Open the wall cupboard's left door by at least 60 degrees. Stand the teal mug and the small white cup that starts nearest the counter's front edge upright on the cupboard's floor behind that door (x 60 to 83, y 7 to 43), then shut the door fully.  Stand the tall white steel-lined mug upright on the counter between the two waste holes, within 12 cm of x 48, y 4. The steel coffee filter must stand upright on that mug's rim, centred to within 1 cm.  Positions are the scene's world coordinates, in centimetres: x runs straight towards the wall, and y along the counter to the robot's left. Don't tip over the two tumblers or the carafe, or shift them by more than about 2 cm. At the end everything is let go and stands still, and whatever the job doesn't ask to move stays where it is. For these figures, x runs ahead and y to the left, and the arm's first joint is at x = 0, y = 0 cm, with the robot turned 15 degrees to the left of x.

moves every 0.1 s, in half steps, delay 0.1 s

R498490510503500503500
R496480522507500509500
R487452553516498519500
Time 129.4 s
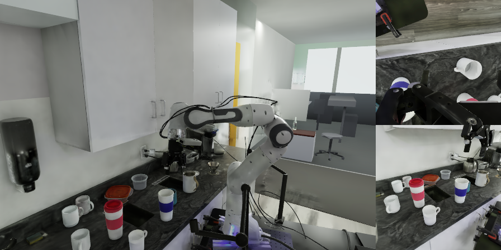C514 R486626495492596471439473426087e611572511

R482422583526498532500
R476392613533496541500
R476374628539496548500
R477368637543496549500
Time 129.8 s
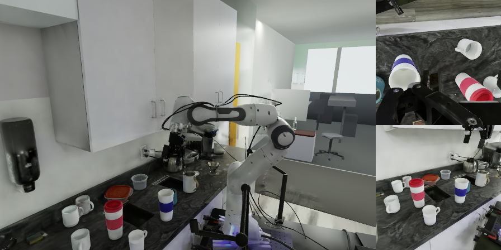C514 R482615508476596484444473422087e615574510

R478368640543498549500
R481368639545498548500
R481368639546498546500
R481368639547498545500
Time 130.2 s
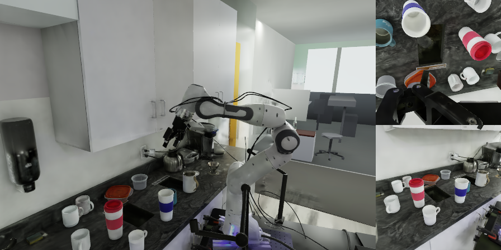C514 R477596527453588503451476416087e620579507

R481368639545498544500
R481368639545498544500
R483368638546498542500
R486374630545500539500
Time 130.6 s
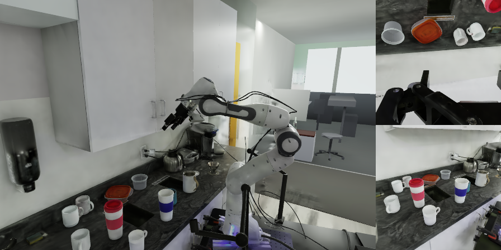C514 R473577546433572519457483411087e622581505

R489380623543500537500
R491394608539500531500
R493406598536500528500
R492424583530502521500
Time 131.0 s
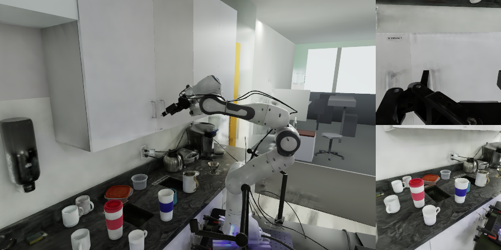C514 R472560562421553530460492409087e622581505

R491438572526502517500
R493456555519502512500
R495466543516502509500
R498476532512502503500
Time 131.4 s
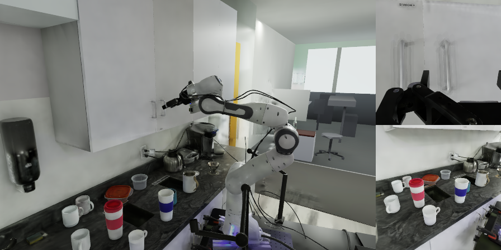C514 R470553569417544534460496408087e621580506

R499484523510502502500
R501486520509502499500
R501488520508502501500
R501490518507502499500
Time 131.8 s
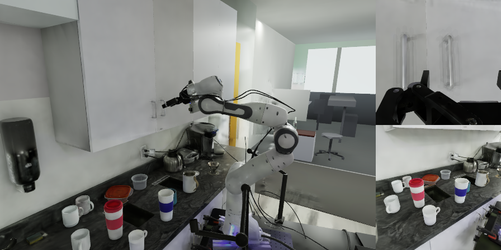C514 R470552570417543535460497408087e621579506

R501490518506502500500
R500492515504502500500
R499492513
R500494506
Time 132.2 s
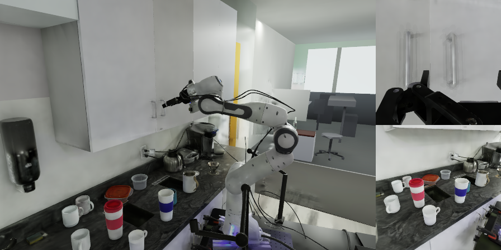C514 R470552571417542536460499408087e620579506

R499496504
hold
hold
hold
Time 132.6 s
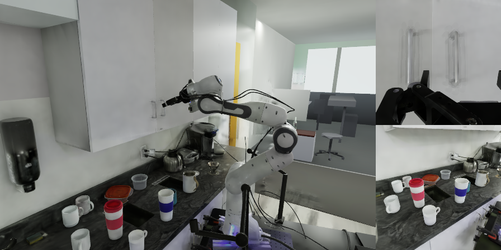C514 R470551572417542537460500409087e620579506

hold
hold
R490506503500500500488
R481512505500500500488
R457524515500500500462
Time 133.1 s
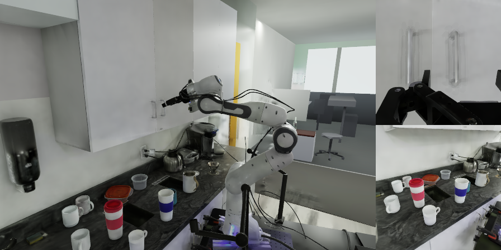C514 R470551572417542537460500409075e619578507

R436536524500500500471
R423544530500500500460
R420548533500500500470
R431542528500500500480
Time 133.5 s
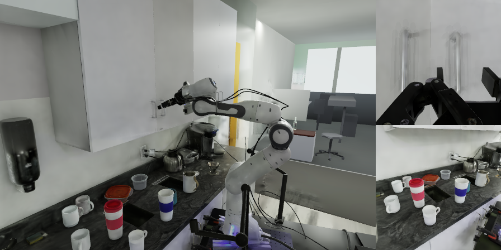C514 R460556576417542537460500409045e614574509

R446534521500500500489
R464520514
R480510507
R491500501
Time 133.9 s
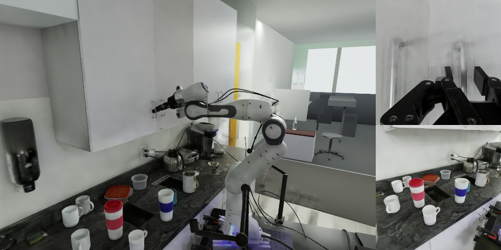C514 R453561579417542537460500409034e608570511

R498496499
R501496498499500502465
R501496498499500502465
R499498497499500502468
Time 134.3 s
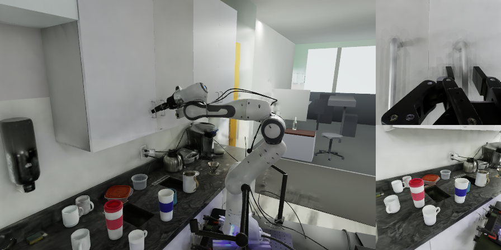C514 R452561580417542537459500409022e607569511

R499498497500500500478
R500500496500500500488
R501500498500500500491
R501500498500500500491
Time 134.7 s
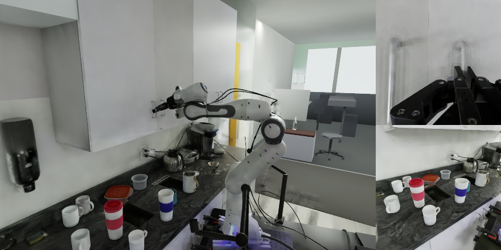C514 R452561579417542537460500409009e608570510

R501500498500500500491
R511500489500502500491
R522500483500504500491
R543500463500508500491
R563500446500512500491
R589500419500516500491
R606500396500518500491
R614500378499518502491
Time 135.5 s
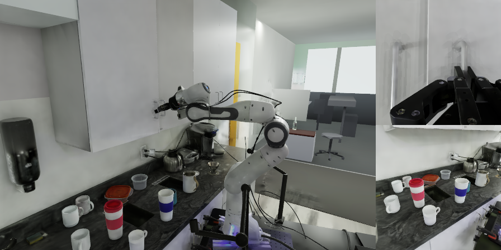C514 R459561574420543542454501411009e612575503

R616500368499518502491
R607500362499518504491
R599500361500518504491
R586500360500518504491
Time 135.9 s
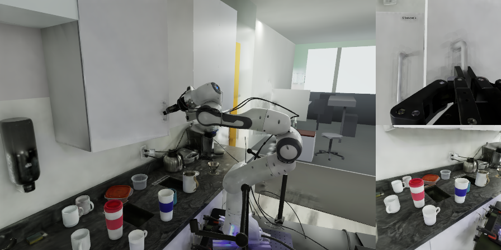C514 R474561557425543549446501416009e621587491

R577500361500518504491
R567500361500518504491
R560500360499518504491
R551500361497516503491
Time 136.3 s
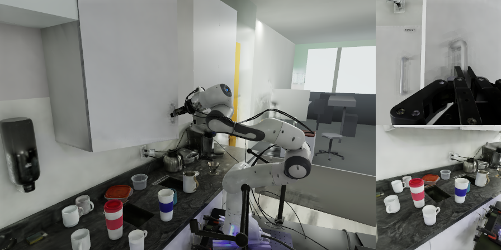C514 R484560539429542557438502422009e627600482

R543500360497516503491
R536502362495516502491
R531502359495516502491
R522502360496516500491
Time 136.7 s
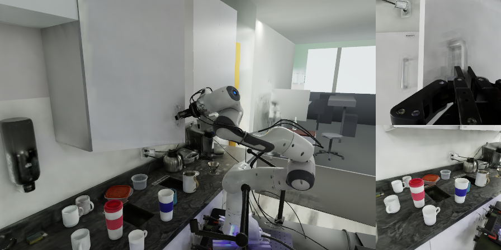C514 R491560520434540563431502427009e628608477

R517502360494516500490
R511502360494516500490
R505502360494518500490
R498502361494518500490e444492452
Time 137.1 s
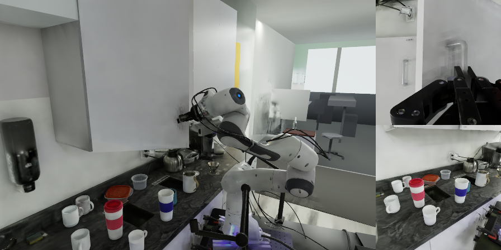C514 R493560502439540569425501433009e624611471

R494504360494518500490e438486451
R487504361492516499490
R481504361491516496490
R476504366489514496490
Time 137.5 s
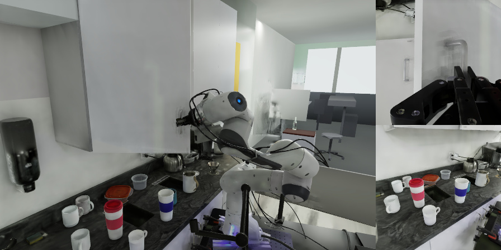C514 R492560483445537575420501441009e616611464

R470504370489514496491
R471506385489512496491
R472506398489510496491
R476506421489506496491
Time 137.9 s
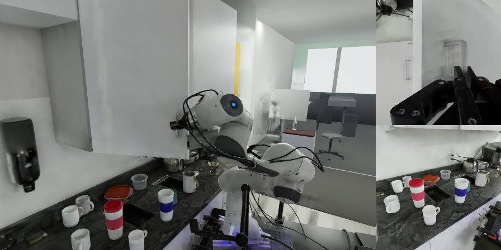C514 R489560468451537579415500447009e606609458

R482506439489504496491
R487506458489500496491
R492506471491498496491
R494506478491496496491
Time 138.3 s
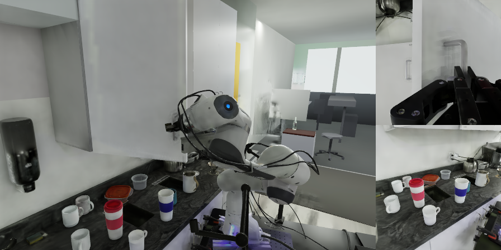C514 R487560463453538580414500450009e600607456

R495506481491496496491
R497506481491498496491
R497506481491498496491
R498506484493498495491
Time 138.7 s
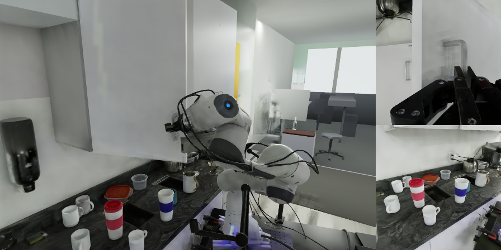C514 R487560462453539579414500449009e599606456

R498506488495498496491
R500506494
R501504496
R503504499
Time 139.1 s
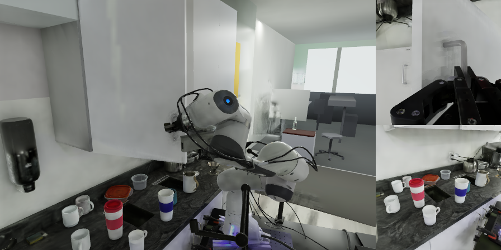C514 R486560460453542577415500448009e598605456

R503504499
R504504501
R504504501
R504504501
R504504501
R504504501
R504504501
R504504501
R504504501500502500517
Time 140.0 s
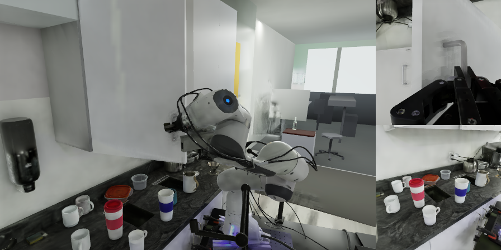C514 R486560460453542577415500448009e598605456

R504502501500502500517
R504502501500502500517
R498498499501500503508
R504490491
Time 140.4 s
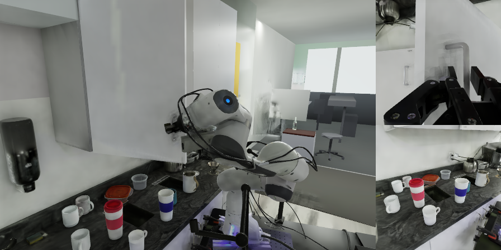C514 R487561460454542578414500449026e598605456

R511484478
R529478455499492497500
R542472437498488495500
R564478422494466487500
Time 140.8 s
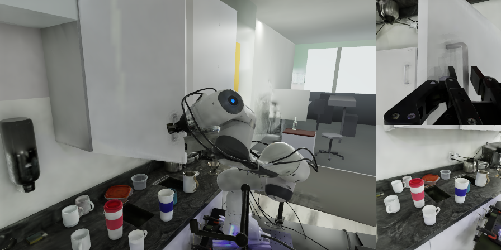C514 R491560455452542577415500447026e600605457

R579484415490448477500
R588502436485428468500
R590516459483416461500
R571540505480408459500
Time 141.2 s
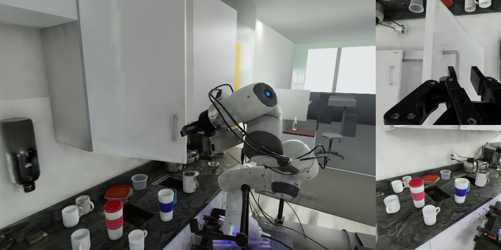C514 R505559443439550561432506427026e610603465

R546558542479402461500
R516582588478402463500
R497600620479404468500
R480612641479410472500
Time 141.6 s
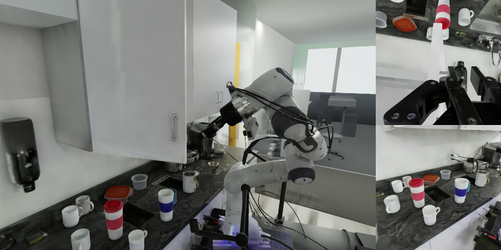C514 R514566451430568523474506404026e630600490

R475618654478414478500
R473616657480420485500
R473612657480426492500
R474608656477430497500
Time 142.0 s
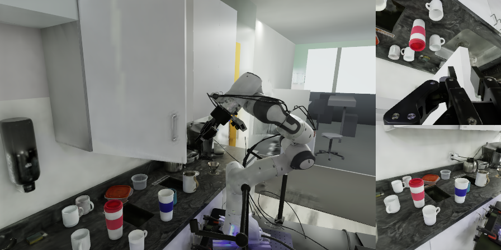C514 R512580475439578488514496401026e640600519

R474604651478434500500
R471602648477440504500
R469600647478444506500
R462598648480450513505
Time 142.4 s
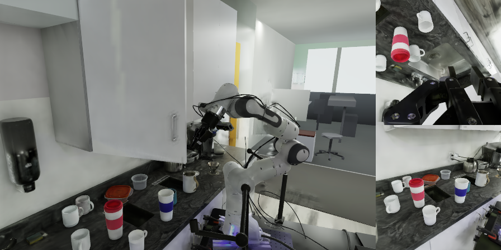C514 R509593499450577460543481412026e642606539

R460598648480454518505
R453598643477462525507
R449598639477468532500
R442608628479468537500e492542562
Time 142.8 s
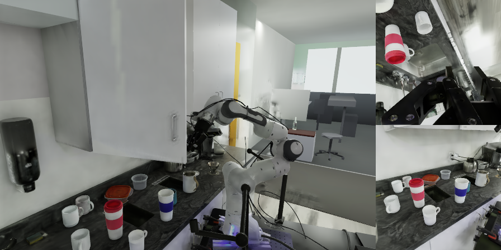C514 R503605525455566440561474425034e642612550

R440614618481468542500e484534567
R439626609489460539500
R437636604495454535500
R434640601502444527506
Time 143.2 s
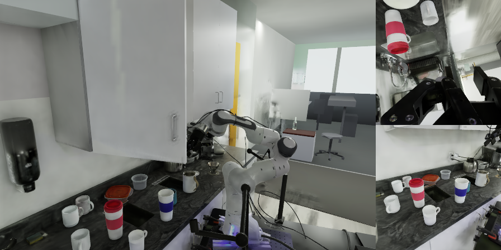C514 R498622544455550426578480440034e638617561

R432642600509438521506
R437642598516432515500
R442640597521430513500
R449638596523430512500
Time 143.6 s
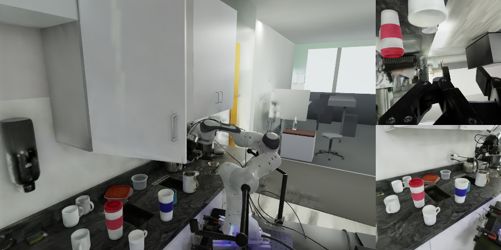C514 R491642558473546415593490465040e623619580

R455638596524430510500
R460638594524430510500
R462636590524430510500
R464628578522436509500
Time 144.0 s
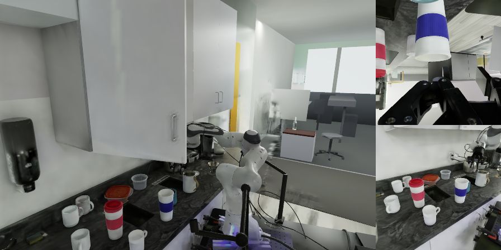C514 R486662572499553415600497497040e602621596

R467618566521442506500
R475598546517454505500
R482580529515462506500
R490556513511474504500
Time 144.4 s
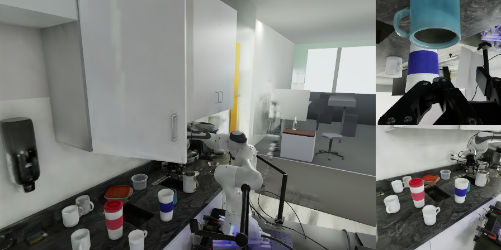C514 R483677579517559421598498520040e586623602

R494540504509482506500
R496526500507488505500
R494520498505490504500
R493518497505492504500
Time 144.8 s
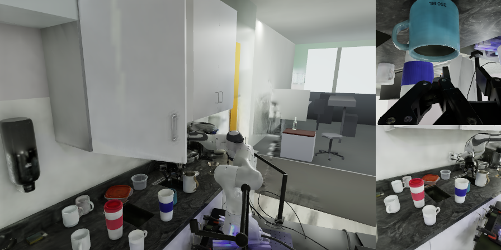C514 R483680580520560423597499524040e582624603

R493516495505492504500
R491516494505492504500
R491516494505492504500
R491514494504494501500
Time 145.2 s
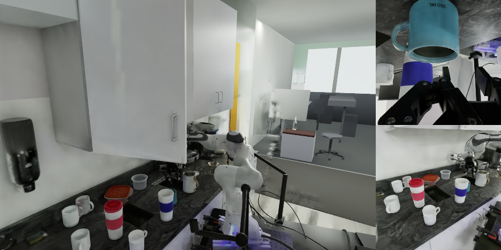C514 R483681581521561424597500526040e582624603

R492510493
R493506495
R496504499
hold
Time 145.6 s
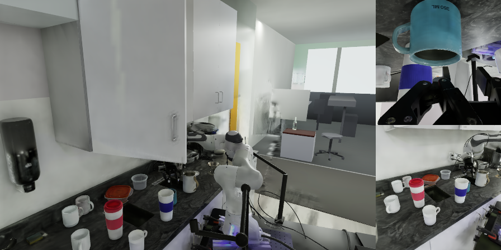C514 R482682579523562425596499528040e581624603

R499500504
R499500504
hold
hold
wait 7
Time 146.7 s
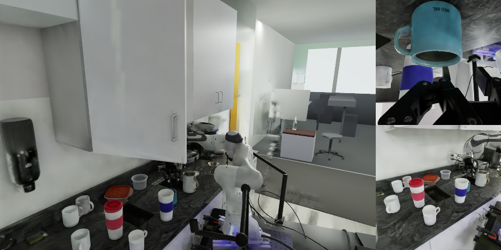C514 R482682580522562425596499527040e581624603

R504510489
R506520479500498500500
R512538464
R517554453
R517554453
R515548457
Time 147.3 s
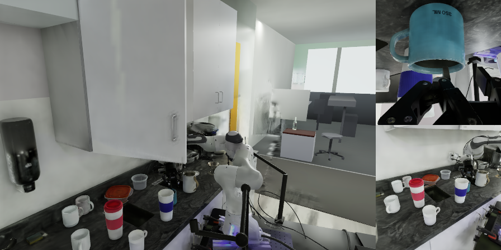C514 R483689575523562425596498528040e582625603

R511532468
R505520476
R502510484
R498506488
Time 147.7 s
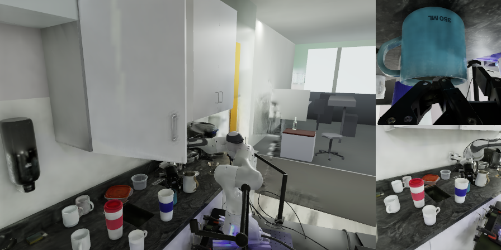C514 R485693572524563426596498529040e583625603

R497504490499500504460
R497504492499500504460
R497502492499500504463
R499502493499500502472
